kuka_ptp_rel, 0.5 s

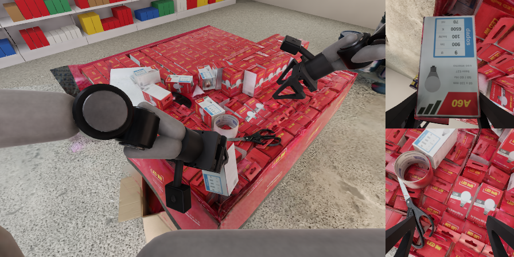R joints -85 59 -85 -88 58 15 -45, 537 -189 173, 28 57 -77, 91 -42 1, 77. L joints -80 77 -92 -145 -71 -23 -23, 308 21 157, 31 -53 -79, 45 81 -37, 58. Torso joints 709. Base. Camera 68 61 500, 69 1 -73, 0 -100 -1

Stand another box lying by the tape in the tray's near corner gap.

R: GRIP(76.8)
L: PTP_REL {A1 1.66, A2 7.74, A3 -17.64, A4 -2.06, A5 -35.41, A6 13.68, A7 15.52}
L: GRIP(55.5)
